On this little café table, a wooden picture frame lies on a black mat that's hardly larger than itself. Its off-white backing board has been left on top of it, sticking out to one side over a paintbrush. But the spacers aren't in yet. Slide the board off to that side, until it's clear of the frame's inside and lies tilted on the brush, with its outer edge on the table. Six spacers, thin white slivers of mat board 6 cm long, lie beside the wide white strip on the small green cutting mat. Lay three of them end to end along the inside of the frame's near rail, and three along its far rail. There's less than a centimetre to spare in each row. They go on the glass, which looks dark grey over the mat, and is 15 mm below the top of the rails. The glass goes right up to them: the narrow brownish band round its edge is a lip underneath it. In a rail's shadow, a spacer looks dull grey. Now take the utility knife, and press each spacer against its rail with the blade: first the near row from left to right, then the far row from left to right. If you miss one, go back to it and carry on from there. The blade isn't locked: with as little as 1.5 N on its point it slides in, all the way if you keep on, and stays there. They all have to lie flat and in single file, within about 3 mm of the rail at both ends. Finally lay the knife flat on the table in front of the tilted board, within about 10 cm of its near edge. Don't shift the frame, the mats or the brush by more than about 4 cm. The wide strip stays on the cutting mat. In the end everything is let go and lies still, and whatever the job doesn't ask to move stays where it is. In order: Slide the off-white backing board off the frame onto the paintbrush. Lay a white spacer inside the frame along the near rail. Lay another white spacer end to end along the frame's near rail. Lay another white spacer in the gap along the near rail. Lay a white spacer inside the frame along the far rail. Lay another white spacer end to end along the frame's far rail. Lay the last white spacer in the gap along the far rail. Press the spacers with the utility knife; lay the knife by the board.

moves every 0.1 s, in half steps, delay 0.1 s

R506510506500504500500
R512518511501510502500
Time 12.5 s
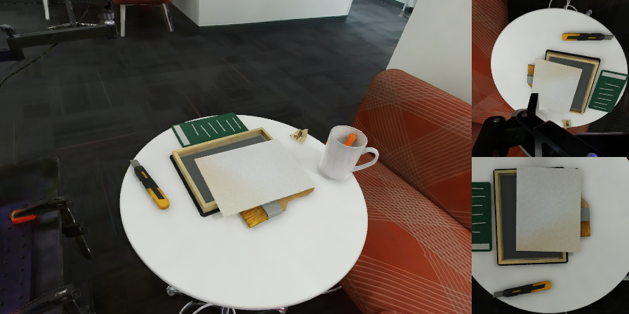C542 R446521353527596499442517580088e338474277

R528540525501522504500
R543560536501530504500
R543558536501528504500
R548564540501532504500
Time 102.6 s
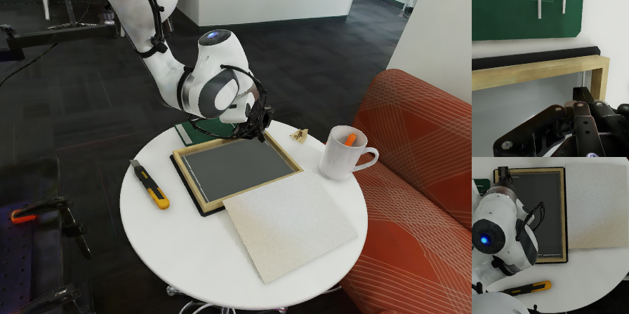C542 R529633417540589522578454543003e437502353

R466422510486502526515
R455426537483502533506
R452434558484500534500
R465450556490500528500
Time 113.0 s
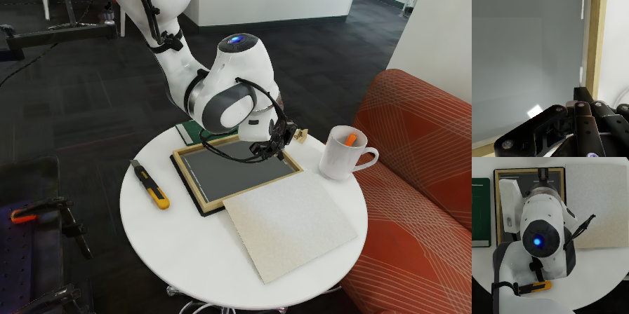C542 R540626391540589521579454542001e444495338

R507492481
R503498491
R503500498
R504504499
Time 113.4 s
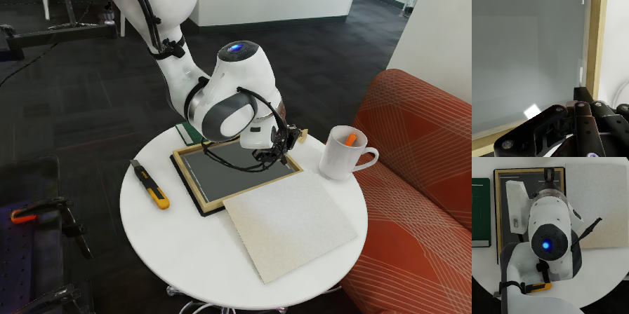C542 R542628389542588522578453541001e445496337

R508504502
R513506501
R514500503
R513496501
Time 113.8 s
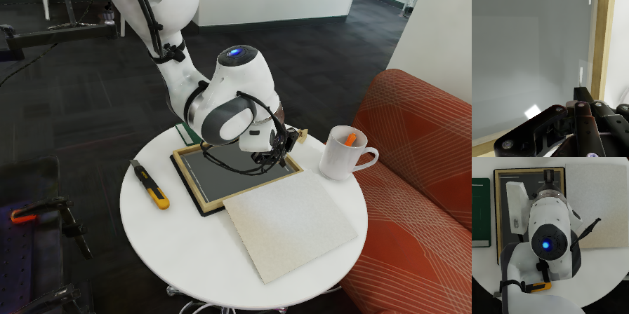C542 R542630389541588522578453542001e446497337

R511492502
R510488501
R507488500
R507488500
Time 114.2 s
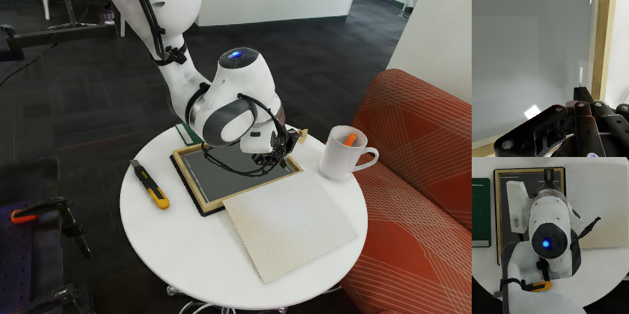C542 R542630389542588522578453542001e446498338

R506490498
R503492498
R499494498
R497496499
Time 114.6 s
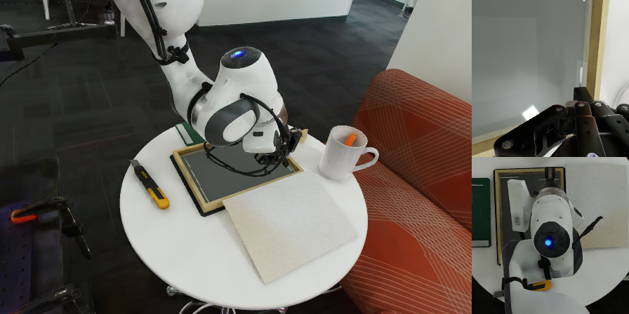C542 R543629389542588523577452542001e447498337

R496496501
R496496501
R496496498
R496496498
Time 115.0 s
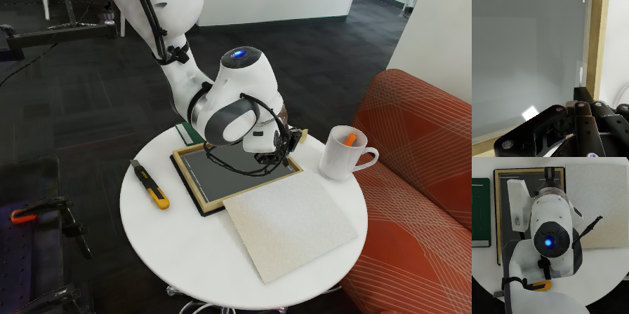C542 R543629390542588523577452542001e447498337

R496496498
R496498498
R495500496
R495500496
R495502496
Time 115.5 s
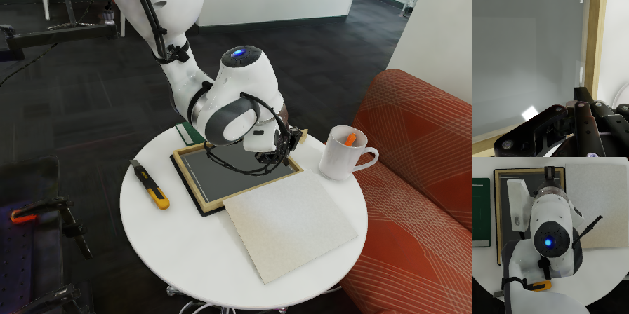C542 R543629390542588523577452542001e447498337

R495500496
R496500498
hold
hold
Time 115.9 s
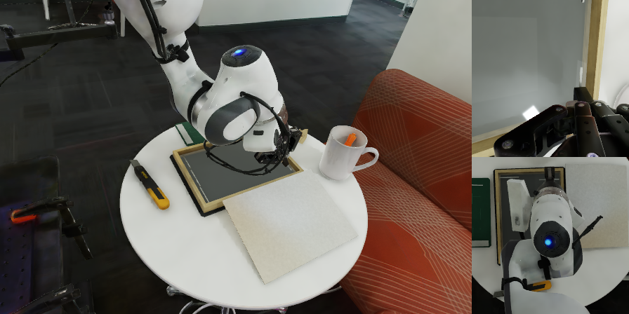C542 R543629389541588523577453542001e447498336

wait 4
R504506499
R508510502
R513514501
R516518502
R518520502
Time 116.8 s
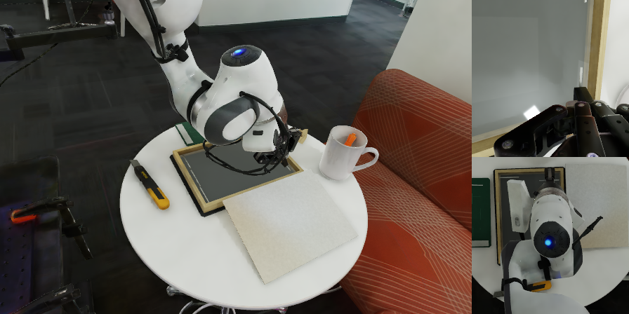C542 R543629389541588522578453542001e447497336

R521522503
R522522505
R525524505
R525524505
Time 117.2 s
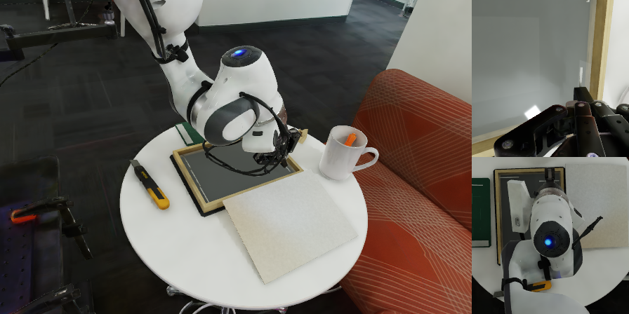C542 R542630389541589522578454542001e447498336

R525522505
R525522505
R525522505
R525522505
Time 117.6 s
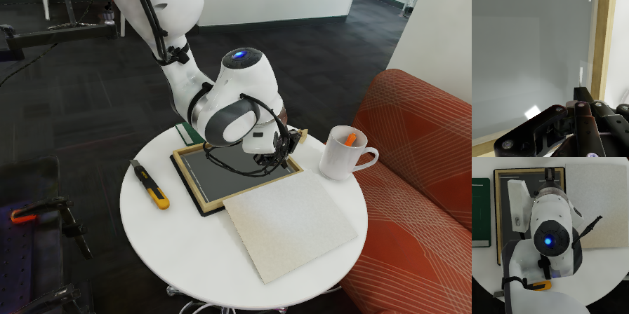C542 R543631389541589522578454542001e447498337

R525522505
R525520505
R525518505
R524516503
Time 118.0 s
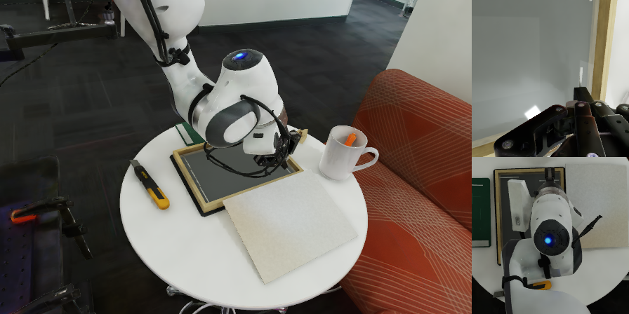C542 R543631389541589522578454542001e448499337

R524516503
R519516504
R515512505
R508508504
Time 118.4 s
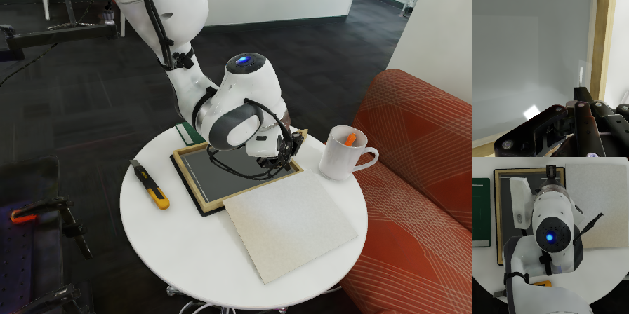C542 R546633389541588522578453542001e448501337

R502502503
hold
R496502501
R496502501
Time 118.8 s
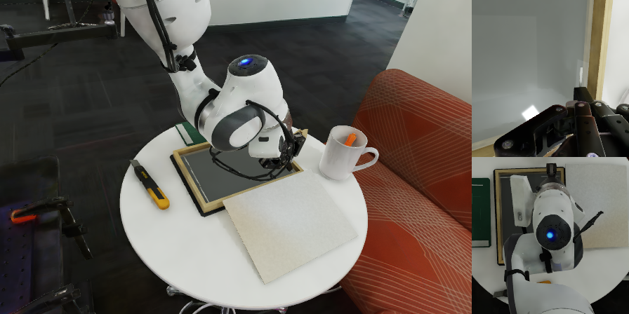C542 R547633390542588523577453542001e449502337

R496502501
R496502501
R496502501
R496502501
R496502501
R496502501
R496502501
R496502501
R496502501
R496502501
R496502501
R496502501
R496502501500500500514
R496502501
R494502499
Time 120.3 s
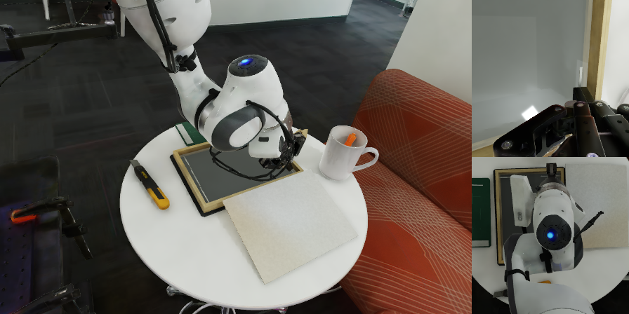C542 R547632390542588523577452542011e449502337

R491508497499500503493
R491508494499500503489
R492508496499500503492
R498504497
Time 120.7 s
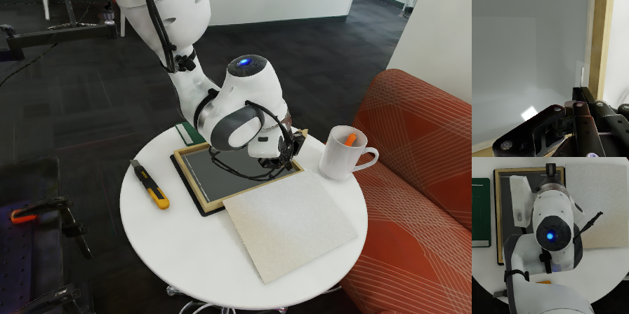C542 R546633390542588523577452542004e449502337

R498504497
R498504497
R498504497
R498504497
R498504497
R498504497
R491494494
R483484489
R480468487498500504496
R476454485496500505514
R466438506492502513514
R460422531488502518514
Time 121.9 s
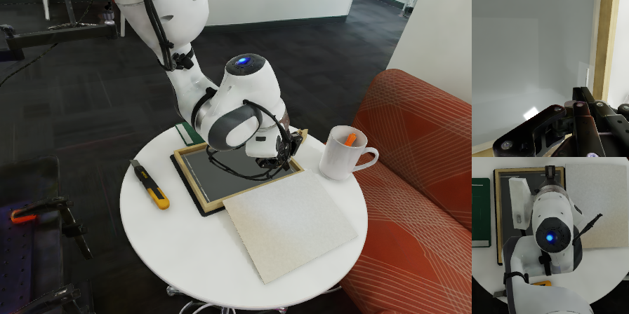C542 R543632390539589522578455543013e447500337

R454426557487504520505
R454434576488504518500
R461448583491508515500
R469460580490510514500
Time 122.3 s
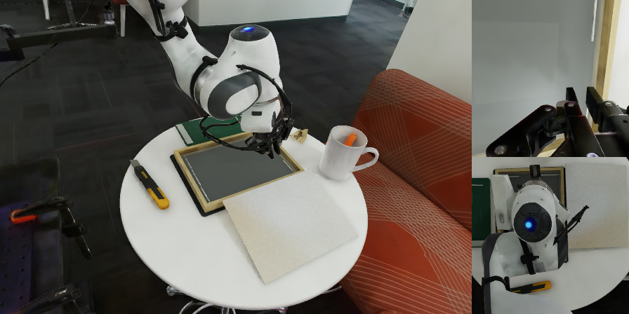C542 R535628399529594518582466546018e443495340

R478466576489510512500
R484468578489510512500
R489470581489510512500
R491476585490512511500
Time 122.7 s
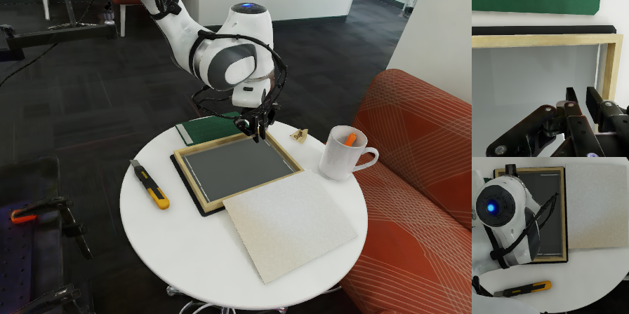C542 R525626412517598512586479547018e439496346

R492480586490512511500
R492482589490512511500
R491482592490510511500
R494482593490510511500
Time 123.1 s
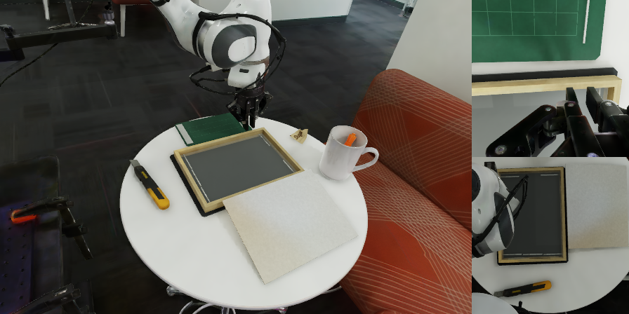C542 R518625422509599507588489547018e437499350

R506482570493510504500
R510488563495510503500
R512494554495510503500
R512496552495510503500
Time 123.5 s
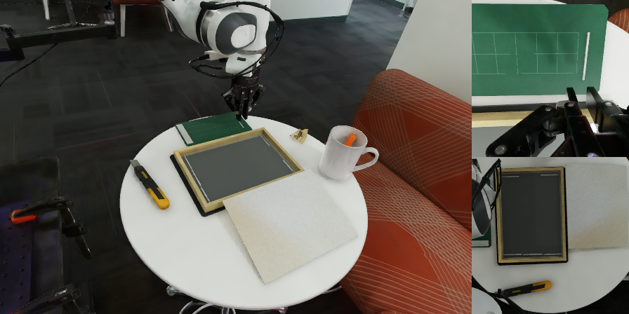C542 R513626433501600503588498547018e437507356

R513494549496510501500
R515492545496510498500
R517486537498510497500
R520488527498508497500
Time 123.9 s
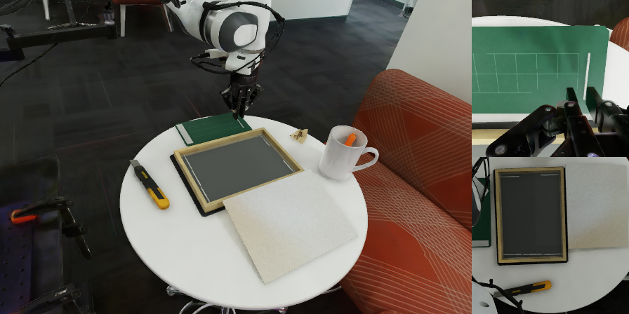C542 R512628437498600501589501546018e438512358

R522490519498508494500
R523492513498508494500
R522494512498508494500
R522494512500508493500
